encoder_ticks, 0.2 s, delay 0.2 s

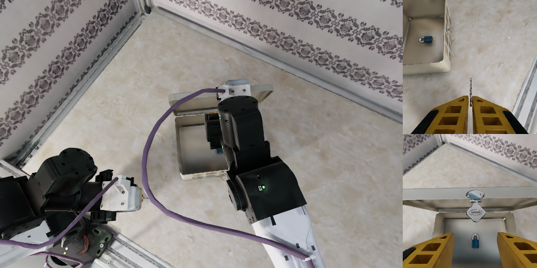R joints 47 111 106 -37 7 8, 389 74 244, 61 45 -65, 59 -81 0, 42. L joints -25 36 39 -53 24 26, 149 161 169, 37 -61 -70, -86 -51 -1, 1. Camera 164 12 752, 30 16 -94, 49 -87 1
2579,3309,3259,1627,2133,2134,42,1758,2461,2497,1445,2321,2347,1

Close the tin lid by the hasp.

2573,3365,3337,1606,2129,2131,42,1758,2461,2497,1445,2321,2347,0
